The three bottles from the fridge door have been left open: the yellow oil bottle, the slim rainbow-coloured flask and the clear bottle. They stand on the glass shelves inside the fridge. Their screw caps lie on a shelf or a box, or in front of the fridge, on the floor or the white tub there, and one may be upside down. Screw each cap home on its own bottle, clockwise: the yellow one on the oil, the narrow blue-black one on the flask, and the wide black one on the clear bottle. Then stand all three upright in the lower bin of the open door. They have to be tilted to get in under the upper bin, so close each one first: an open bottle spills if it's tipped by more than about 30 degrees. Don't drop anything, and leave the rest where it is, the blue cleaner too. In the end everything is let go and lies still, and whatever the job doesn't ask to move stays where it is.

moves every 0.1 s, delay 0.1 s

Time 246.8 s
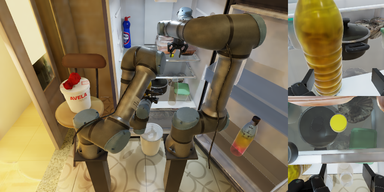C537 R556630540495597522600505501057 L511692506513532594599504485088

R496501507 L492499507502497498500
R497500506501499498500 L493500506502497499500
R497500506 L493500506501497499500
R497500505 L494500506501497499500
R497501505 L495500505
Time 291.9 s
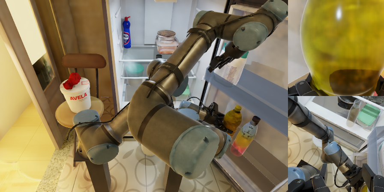C537 R582596431476587543585497553056 L634688427592526472470500404081

L500503500
L500500500
hold
hold
hold
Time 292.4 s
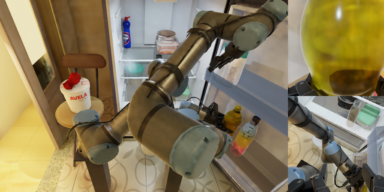C537 R582596431476587543585497553056 L634689427592526472470500404081

hold
L500500500500500500514
L500500500500500500507
L500500500500500500507
L500500500500500500505
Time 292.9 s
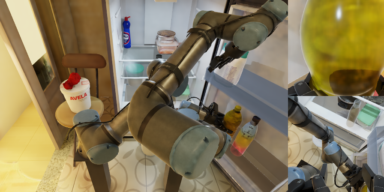C537 R582596431476587543585497553056 L634689427592526472470500404088

hold
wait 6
L492495502
L484489505
L474482509
L471479510
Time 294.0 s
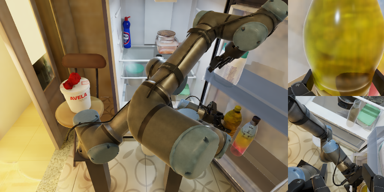C537 R582596431476587543585497553056 L630685428592526471470500404088

L468477511
L466476511
L478485508
L490493504
hold
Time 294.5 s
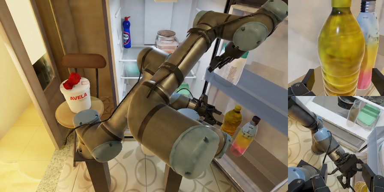C537 R582596431476587543585497553056 L618677432592526472470500404088

hold
L497499504499499501500
L487493514494495506500
L472486525488489513500
L455482532482484519500
L441484530479480522500
L429489522477479523500
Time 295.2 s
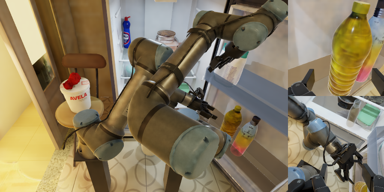C537 R582596431476587543585497553056 L604672441590540481489477403088

L423496511477479523500
L425502500478481520500
L437506494482485516500
L459506493489490510500
L481503497495496505500
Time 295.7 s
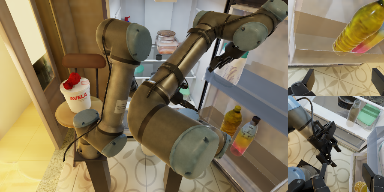C537 R582596431476587543585497553056 L574672442579560488524451417088

L495501499
hold
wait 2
L501500505500499501500
L501500518500496503500
L500501536500492506500
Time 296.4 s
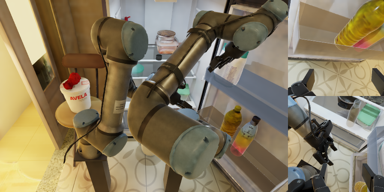C537 R582596431476587543585497553056 L573673443578562489528450418088

L498499555500488509500
L494497570500485512500
L489491582500482515500
L481486589500480516500
L473478593500478517500
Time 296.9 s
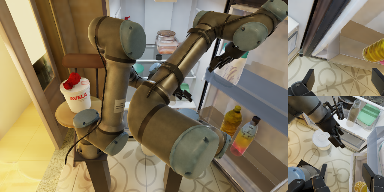C537 R582596431476587543585497553056 L570670474565575506555458428088

L464472593501477518500
L457463588501477519500
L449457581501477518500
L444452572501478517500
L441450562501479516500
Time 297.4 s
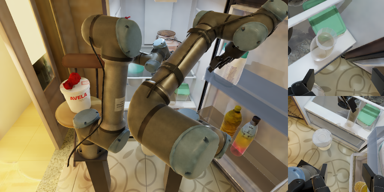C537 R582596431476587543585497553056 L550654513536590525586479453088

L443449551501481515500
L446451540501483513500
L454457529502486511500
L464467520501489509500
L478479511501493505500
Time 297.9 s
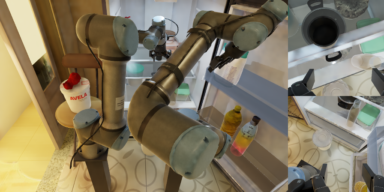C537 R582596431476587543585497553056 L527634530510594533597498476088

L490491505500497502500
L497498501
hold
hold
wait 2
L501501504500500500482
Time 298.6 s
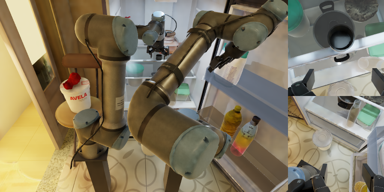C537 R582596431476587543585497553056 L525631532508594533598500479088

L501501508500500500482
L502502511500500501483
L502501511
L503502510
L503501510
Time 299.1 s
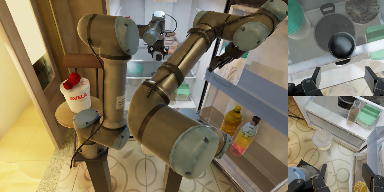C537 R582596431476587543585497553056 L525631536507594534598500479070

L503502510
L503501511
L503502510
L502501510
L502502509
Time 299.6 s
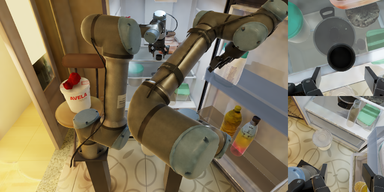C537 R582596431476587543585497553056 L527632540507594534598501479070

L501501507
L501503505
L501505504
L501506504
L501505504
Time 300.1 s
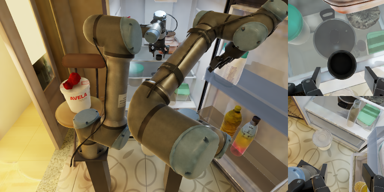C537 R582596431476587543585497553056 L527633543507594533598501479070

L501504504
L501504504
L501504503
L501503503
L501503502
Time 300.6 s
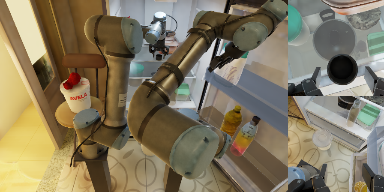C537 R582596431476587543585497553056 L527635544507594533598501479070

L501503502
L501503502
L501504502
L500503502
L500502502
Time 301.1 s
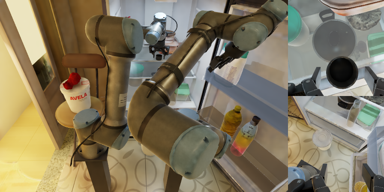C537 R582596431476587543585497553056 L528636545507594533598501479070

L500502502
L501503502
L501503502
L501503503
L501503503
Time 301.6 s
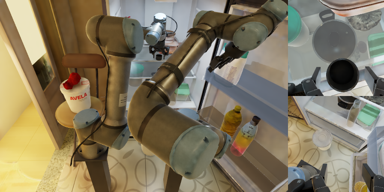C537 R582596431476587543585497553056 L528636546507594533598501479070

L501502502
L500501501500500500460
L500500500500500500460
L500500500500500500460
L500500500500500500460
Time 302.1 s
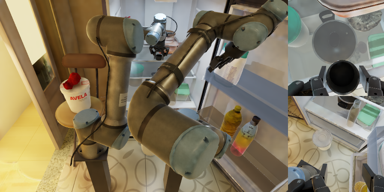C537 R582596431476587543585497553056 L528637546507594533598501479047

L500501500500500500460
L500501500500500500460
L500500500500500500460
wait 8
R498502503499497501500 L500495498
R495504506498494502500 L500489496
R494505507497494502500 L500488496
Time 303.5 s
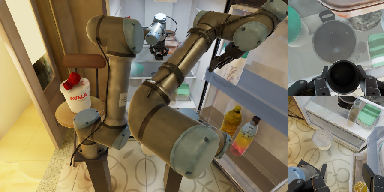C537 R582597432474587541583498556056 L527636546507594533598501479047

R493504507497494501500 L502485497502500499490
R493505508496494501500 L502484498503500499490
R492506510496492502500 L503480497504501498490
R494505508497494502500 L502486497503501499490
R494504506497494501500 L504486498505501498490
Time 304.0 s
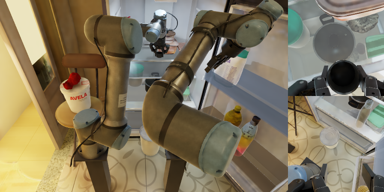C537 R579600435468589534577503564056 L528630545508593536598500478046

R494503506497494500500 L506486499507501498490
R493504507496494501500 L507483500509501497490
R494504507497494501500 L507483500509501497490
R495503505498496501500 L504488500507500498490
R495502505498496500514 L505487499508501498490
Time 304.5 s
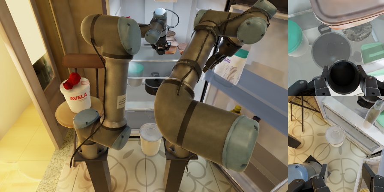C537 R576601438465590527571507570056 L531624545512588546597499477046

R495503505498496500514 L506486498509501498490
R494504506497494500514 L508483498511501497490
R495504506497495501500 L507485498510501497490
R493505507496494500500 L508486498512501495490
R492504509496493500500 L510485497515502495490
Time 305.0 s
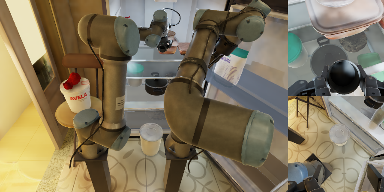C537 R574603440463590521566510574070 L533618544516579559597498475046

R493503507497493500500 L509488497513501495490
R493504508496493500500 L508495496512501496490
R492505508496493500500 L507502496512501495490
R493504507496494499500 L506503496510501497490
R493503507497494499500 L505506497509501497490
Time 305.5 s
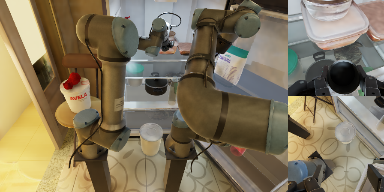C537 R571605444461592511557515580070 L537616543523564573596496473046

R493504508496493499500 L506509497509501497490
R493504508496494499500 L505511496509501496490
R493504507496494499500 L505510495509501496490
R491504508496493499500 L505510494510501495490
R493504507496494499500 L505508495509501496490
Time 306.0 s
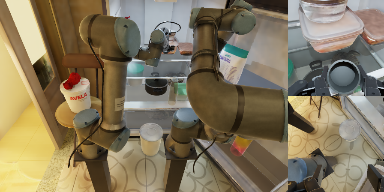C537 R568607447462593502550518585070 L539620541528552581595495471046

R493504508496494499500 L505504494509501496490
R493505508496494498500 L505502493511501495490
R493504507496495499500 L504503493509501496490
R494504507496495498500 L503502493510501496490
R493505508495495498500 L503499492510501495490
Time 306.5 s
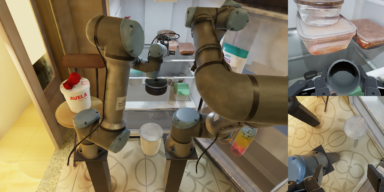C537 R565609451464593494544523587070 L541621539532538587595493469046

R493505508496495498500 L503500492510501495490
R493505508495495499500 L503500491509501495490
R493504509495495499500 L503501490510501495490
R493504508495495498500 L503502490509501495490
R494505508496496498500 L501503490509501495490
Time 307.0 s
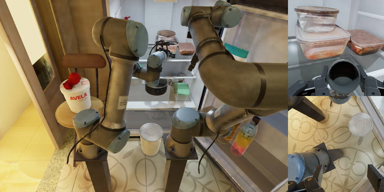C537 R562611455468593483537529589070 L542622535536520591593491466046

R494506509495496498500 L501503489510501495490
R494505509495496499500 L501504489509501495490
R494505509494497498500 L501504488509502495490
R493505510494497498500 L500504487510502495490
R494506510494497498500 L500504487509502495490
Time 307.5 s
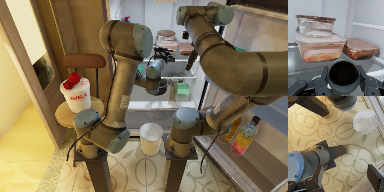C537 R559614459472592474533535588070 L542623530539504592592489462046

R494506509494498499500 L500503488509501495490
R495506509494499499500 L499503486509502495490
R495506509494499499500 L500504485510502495490
R495505509494500500500 L499503485510502495490
R496506509493500500500 L498502485510501494490
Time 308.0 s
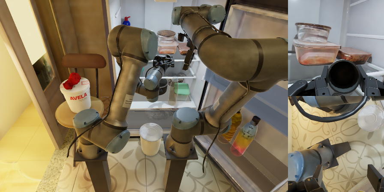C537 R557617463474590465532542585070 L542624524540487591590488458046

R495506511492501500500 L498501484511502494490
R496507510493501500500 L498502484511502494490
R496506510493501500500 L497502484511502495490
R496506509494501500500 L496502484511501495490
R497504508495501500500 L498501487508501496490
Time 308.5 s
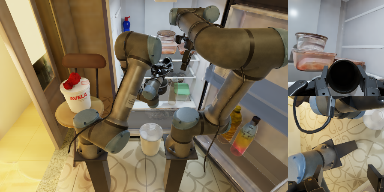C537 R555620467474586456533551579070 L540625517541469586588488454046

R496505507495502500500 L498502487508501496490
R496504507495502500500 L497502486509502495490
R496505508494502500500 L496503483510502495490
R497505508494501501500 L496503485510502495490
R497505508494502501500 L496503485509501496490
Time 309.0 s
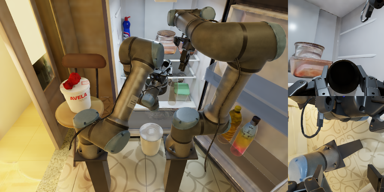C537 R554622471472582449535558574070 L539626510540454580586488450046

R497505508495502501500 L496503485510501495490
R497505508495503501500 L495503484510501495490
R497505508495502501500 L495503484510502495490
R498503505496502501500 L497502489506501497490
R498502505497502501500 L497502490506501497490
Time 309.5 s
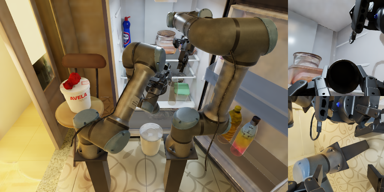C537 R553625474469577444536564568070 L537628504538441571584490447046

R498503505497503501500 L496502488508501497490
R497504507496503501500 L495503484510501496490
R497505507495503501500 L494503484510501496490
R498503505497502501500 L497502490506500497490
R498502505497502501500 L498502490506501497490
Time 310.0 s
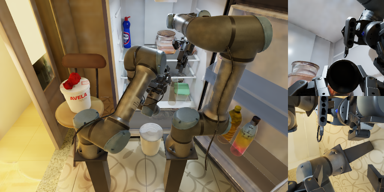C537 R552626477466573441538568563070 L535629498535430562583492445046

R498502504498503502500 L498502490506501497490
R497502505497503502500 L498503487508501497490
R498503504497503502500 L498503488507501497490
R498502504497502501500 L498502489507501498490
R498502504497503501500 L499502490506501498490
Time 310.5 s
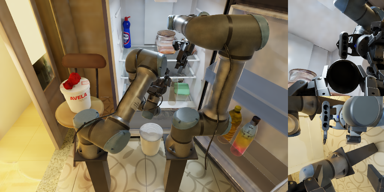C537 R551628479462570440539571558070 L534630493533423555582495443046

R498501503 L499501494504501499490
R498501502499502501500 L500502495503500498490
R498500502499501502500 L501502494503501499490
R498500503 L501502493504501498490
R498501503499501501500 L500502493503501499490
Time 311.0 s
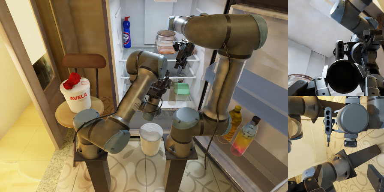C537 R550628480459568439539574556070 L534631490532419550581497442046

R498500502499502501500 L500502494503501499490
R498500502 L501502494502501499490
R498500501 L501501495503501499490
R498500502499501501500 L500501496
R498500502 L500501496502500499490
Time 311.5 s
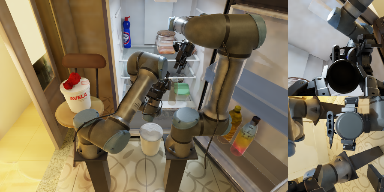C537 R549628481457567439539574554070 L534631488531417546581498441046

R499500502 L500501497
R499500501500501501500 L500501496502500499490
L500501497
R499500501 L501501496502501500490
R499501501499501500500 L501501497502501500490
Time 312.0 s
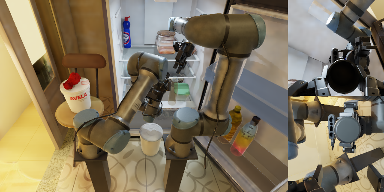C537 R549628481455566439539575553070 L534632487531416544581498441046

L501501496
R498500501 L500501498502500499490
R499500501499501501500 L500501497
L500501497502500499490
R499500501 L500501496
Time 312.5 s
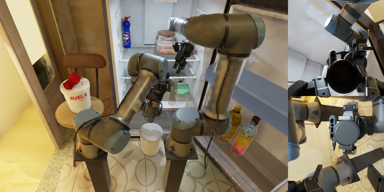C537 R548629481454565439539576551070 L535632486531414542580500440046

R499500501 L500501497
L500501498
L500500499
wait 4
R496501502
R493501504
R490502506
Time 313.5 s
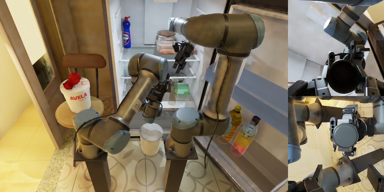C537 R547629482454564439539576551070 L535633485530414541580500440046

R491502506
R491502506499500501500
R491502505
R492502504
R492502504
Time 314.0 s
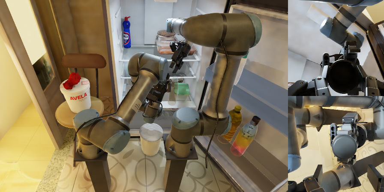C537 R543630485454564438538577551070 L535632485530414541580500440046

R492502505
R490502506
R490502506
R490502505
R491502505
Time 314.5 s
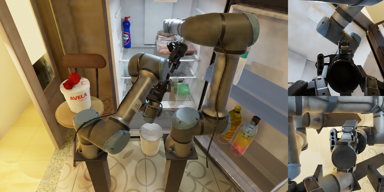C537 R539631487454564438538577551070 L535632485530414541580500440046

R492502505
R494503501
R496504498
R497505495
R497504495
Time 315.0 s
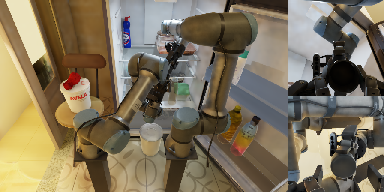C537 R536632488454563438538577551070 L535632485530414541580500440046

R497503495
R498503496
R498503496
R498503496
R498502496
